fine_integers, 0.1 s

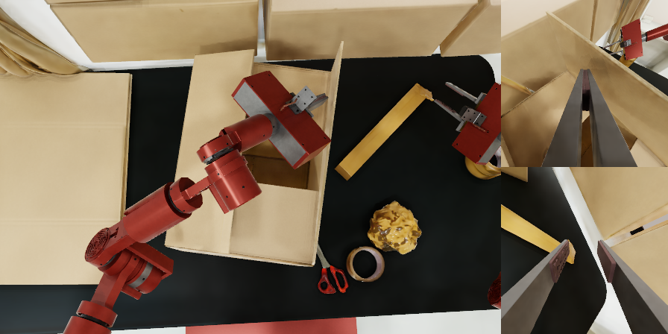R 659 -416 139, 73 43 -53, 68 -41 60, 39. L 579 -81 366, 44 -61 -66, -80 -60 2, 0. Camera 285 60 1221, 20 -1 -98, -4 -100 0
65897,-41634,13878,20888,16275,14552,3921,57908,-8109,36618,22871,-11285,10264,0

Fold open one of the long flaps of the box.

65640,-41775,15172,20881,16277,14484,3962,57538,-9500,36936,22700,-11068,10557,0
